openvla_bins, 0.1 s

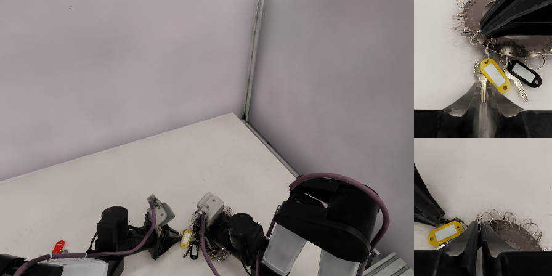R -26 231 735, -72 -29 63, 65 -61 46, 6. L -83 270 736, 80 -7 59, 53 54 -65, 6. Camera 714, 0 -75 -66

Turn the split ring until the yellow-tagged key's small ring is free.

128 128 128 128 128 128 0 128 128 128 128 128 128 0
